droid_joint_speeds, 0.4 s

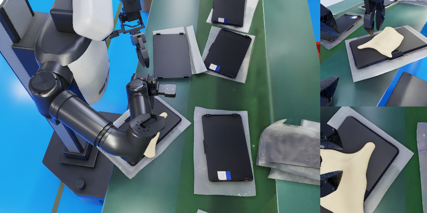R joints 93 -154 -64 -129 -154 -19 -70, 264 0 104, 9 3 -100, 1 -100 -3, 44. L joints 18 128 -48 -151 -35 16 21, 210 208 172, 35 -61 -71, -35 61 -71, 80. Camera 404 -660 1242, -7 52 -85, 99 14 0

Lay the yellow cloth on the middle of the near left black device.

[-0.38, 0.40, 0.17, -0.27, 0.36, 0.61, 0.22, 0.41, 0.00, 0.00, 0.00, 0.00, 0.00, 0.00, 0.00, 0.13]
